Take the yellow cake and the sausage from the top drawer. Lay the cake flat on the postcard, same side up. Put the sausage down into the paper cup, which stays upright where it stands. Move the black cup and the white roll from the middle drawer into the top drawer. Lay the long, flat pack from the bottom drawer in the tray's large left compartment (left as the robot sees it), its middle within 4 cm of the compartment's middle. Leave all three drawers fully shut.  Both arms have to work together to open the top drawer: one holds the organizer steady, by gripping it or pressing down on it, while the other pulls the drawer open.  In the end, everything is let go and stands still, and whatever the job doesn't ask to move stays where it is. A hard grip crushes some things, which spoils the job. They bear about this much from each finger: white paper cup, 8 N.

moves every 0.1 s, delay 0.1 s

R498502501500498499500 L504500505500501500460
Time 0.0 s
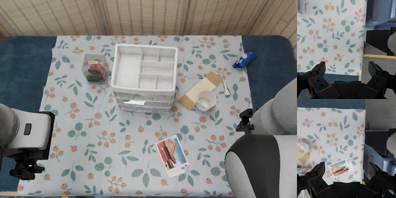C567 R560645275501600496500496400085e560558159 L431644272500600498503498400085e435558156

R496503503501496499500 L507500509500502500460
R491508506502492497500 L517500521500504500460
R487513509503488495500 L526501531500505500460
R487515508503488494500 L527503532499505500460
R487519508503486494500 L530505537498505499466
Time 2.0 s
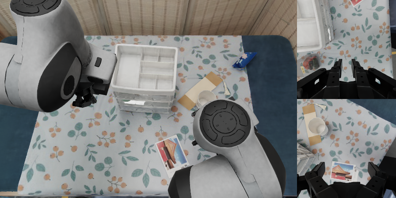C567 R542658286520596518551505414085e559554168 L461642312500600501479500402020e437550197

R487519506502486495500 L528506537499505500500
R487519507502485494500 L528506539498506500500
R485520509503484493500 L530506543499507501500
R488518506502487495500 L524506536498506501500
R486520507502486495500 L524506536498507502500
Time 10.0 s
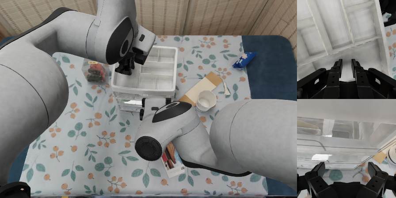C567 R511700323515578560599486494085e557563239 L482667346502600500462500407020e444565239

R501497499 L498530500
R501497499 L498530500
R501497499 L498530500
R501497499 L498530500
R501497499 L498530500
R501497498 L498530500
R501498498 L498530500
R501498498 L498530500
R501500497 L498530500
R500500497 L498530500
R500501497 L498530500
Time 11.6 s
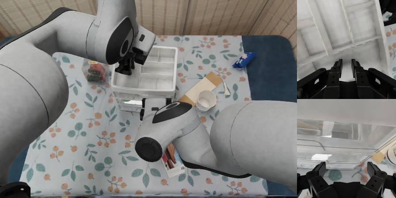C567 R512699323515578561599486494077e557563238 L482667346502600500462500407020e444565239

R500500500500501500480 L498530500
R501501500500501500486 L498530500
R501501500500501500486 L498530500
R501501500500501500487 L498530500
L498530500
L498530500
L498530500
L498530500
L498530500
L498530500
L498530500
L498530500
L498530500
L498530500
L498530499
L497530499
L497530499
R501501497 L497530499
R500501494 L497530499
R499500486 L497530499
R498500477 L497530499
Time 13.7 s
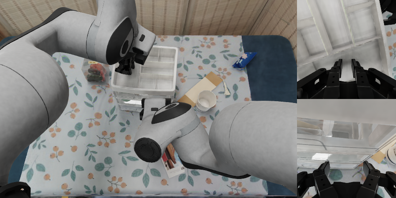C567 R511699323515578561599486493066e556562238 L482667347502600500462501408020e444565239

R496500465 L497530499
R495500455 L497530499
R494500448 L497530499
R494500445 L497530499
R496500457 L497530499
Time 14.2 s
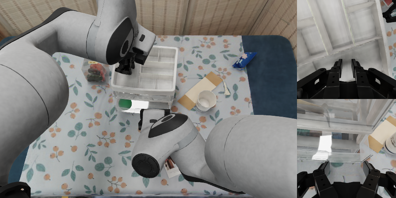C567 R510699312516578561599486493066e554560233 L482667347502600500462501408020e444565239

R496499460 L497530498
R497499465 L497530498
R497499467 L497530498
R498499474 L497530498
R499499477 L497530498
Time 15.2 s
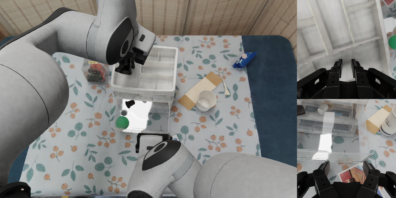C567 R508699294516578561599486492066e549555221 L482667347502600501462501408020e444565239

R500499487 L497530498
R500499487 L497530498
R500499488 L497530498
R501499490 L497530498
R501499492 L497530498
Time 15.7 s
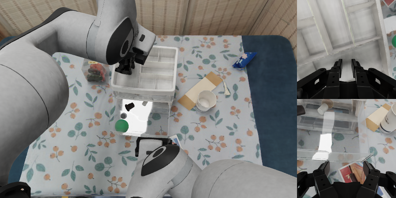C567 R508699291516578561599486492066e549555220 L482667347502600501462501408020e444565239

R501499493 L497530498
R501499494 L497530498
R501499494 L497530498
R501499495 L497530498
R501499496 L497530498
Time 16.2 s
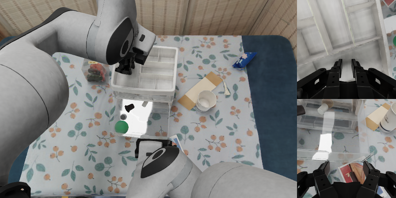C567 R508699291516577561599486492066e548554219 L482667347502600501462501408020e444565239

R501499496 L497530498
R501499496499499500514 L497530498
R501499496499499500509 L497530498
R501499496499499500509 L497530498
R501499496499499500508 L497530498
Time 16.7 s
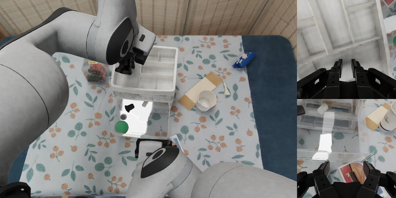C567 R508699290516578561599486492071e548554219 L482667347502600501462501408020e445565239

R499498499 L497530498
R496498501 L497530498
R495498502 L497530498
R495499503 L497530498
R496500503 L497530498
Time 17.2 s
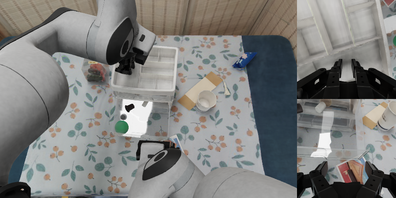C567 R509699289516578561599486492075e548554217 L482667347502600501462501408020e445565239

R497500503 L497530498
R497500503 L497530498
R497499500 L497530498
R497497498 L497530498
R497489492 L497530498
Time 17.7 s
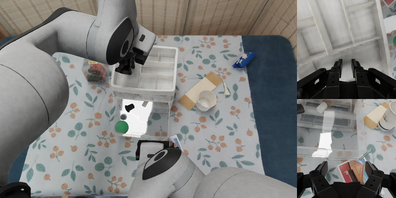C567 R508699289516578561599486493075e548554216 L482667347502600501462501408020e445565239

R498480489 L497530498
R498462491501499500500 L497530498
R498446495502499501500 L497530498
R490442512503495504481 L497530498
R484445526504492507481 L497530498
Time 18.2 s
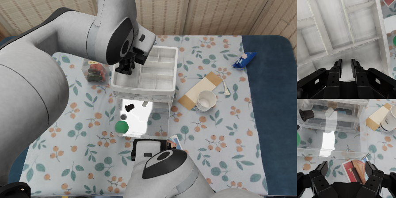C567 R504690288512580558599488495074e547552206 L482667347502600501462501408020e445565239

R480464534504491509484 L497530498
R477484537502492510493 L497530498
R483499528500494507500 L497530498
R479510529498495509500 L497530498
R476516530497495510500 L497530498
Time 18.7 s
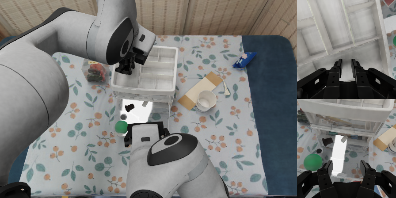C567 R497676298498577564600497506056e547551200 L482667347502600501462501408020e445565239

R473518532497495510500 L497530498
R475518530497496510500 L497530498
R477517527497497509500 L497530498
R480516522497497508500 L497530498
R483514519497498507500 L497530498
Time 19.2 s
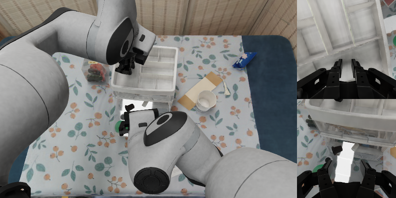C567 R490679307488577563599505513056e550553215 L482667347502600501462501408020e445565239

R485512516498498506500 L497530498
R488511514498499505500 L497530498
R489510512498499505500 L497530498
R491510510498499505500 L497530498
R491510510498499505500 L497530498
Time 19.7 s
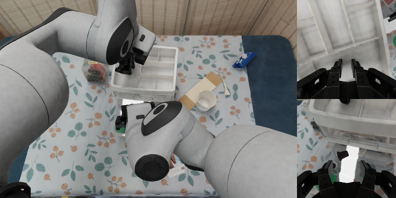C567 R486680312482577562598509516056e552555223 L482667347502600501462501408020e445565239

R492510510498499504500 L497530498
R493509508498500504500 L497530498
R494509506498500503500 L497530498
R496508504 L497530498
R497508502 L497530498
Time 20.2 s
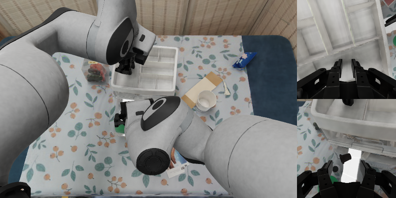C567 R484681314480577561598512518056e552557226 L482667347502600501462501408020e445565239

R498508502 L497530498
R498508502 L497530498
R498507502 L497530498
R498505501 L497530498
R497503501 L497530498
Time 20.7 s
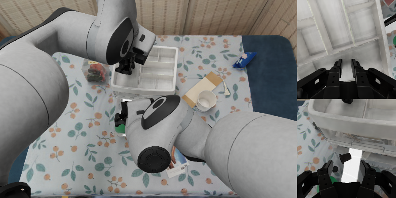C567 R484682315479577560598513517056e553557228 L482667347502600501462501408020e445565239

R497500500 L497530498
R498499499 L497530498
R499498499 L497530498
R501498499 L497530498
R502498500 L497530498
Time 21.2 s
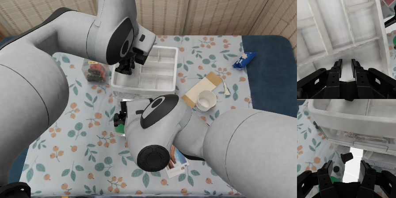C567 R483683315478577559597514517056e553558229 L482667347502600501462501408020e445565239

R502498500 L497530498
R502498500 L497530498
R502498500 L497530498
R502498500 L497530498
R502498500 L497530498
R501498500 L497530498
L497530498
L497530498
L497530498
R501501498 L497530498
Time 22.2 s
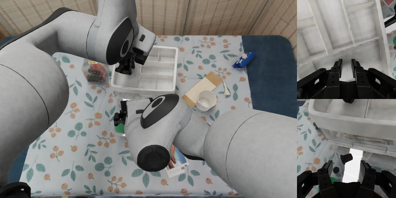C567 R483682315478577560598514517056e553558229 L482667347502600501462501408020e445565239

R501501498 L497530498
R501501498 L497530498
R501503499501499499492 L497530498
R500504499502497498492 L497530498
R499507501505492495494 L497530498
R498510504507488492500 L497530498
R496512505508487492500 L497530498
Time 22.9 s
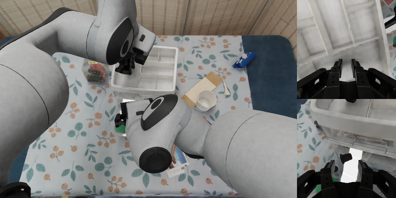C567 R484683315478576561597510523048e553558229 L482667347502600501462501408020e445565239

R494514506507488492500 L497530498
R491518509504492495500 L497530498
R489521513503495497500 L497530498
R489520516501497499500 L497530498
R489519517 L497530498
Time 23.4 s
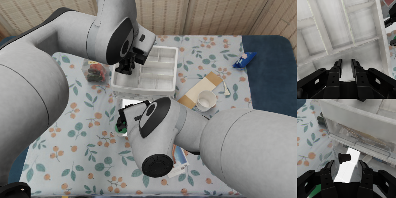C567 R484686316477573564594500534048e552559232 L482667347502600501462501408020e445565239

R489519519 L497530498
R489519521 L497530498
R490519520 L497530498
R491518518 L497530498
R492516514 L497530498
